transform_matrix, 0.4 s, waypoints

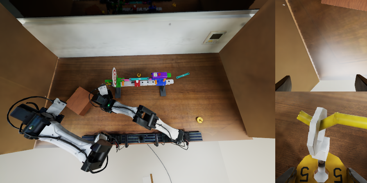R 365 282 87, 83 25 -50, 27 -96 -4, 48. L 140 496 292, 26 47 -84, -35 -77 -54, 62. Camera 40 22 909, 35 0 -94, -3 -100 -1
right matrix: 0.491 0.268 0.829 0.365 0.105 -0.963 0.249 0.282 0.865 -0.035 -0.501 0.087; gripper: 0.048
left matrix: 0.900 -0.350 0.261 0.140 -0.435 -0.767 0.471 0.496 0.035 -0.538 -0.843 0.292; gripper: 0.062

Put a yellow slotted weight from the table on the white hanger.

right matrix: 0.492 0.269 0.828 0.375 0.106 -0.962 0.250 0.286 0.864 -0.035 -0.502 0.089; gripper: 0.036
left matrix: 0.900 -0.350 0.260 0.140 -0.434 -0.768 0.470 0.496 0.035 -0.536 -0.844 0.292; gripper: 0.063
